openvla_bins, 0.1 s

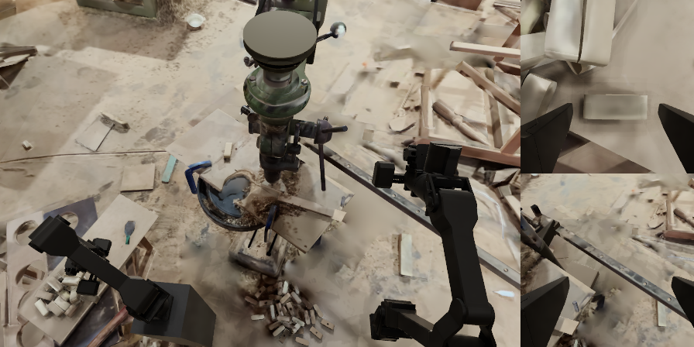R 369 -12 828, 5 -29 95, 100 7 -3, 86. L -589 348 1146, -38 45 81, 5 -86 51, 74. Camera 979, 1 -51 -86

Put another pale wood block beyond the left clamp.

128 128 128 128 128 128 255 128 129 130 128 128 128 221
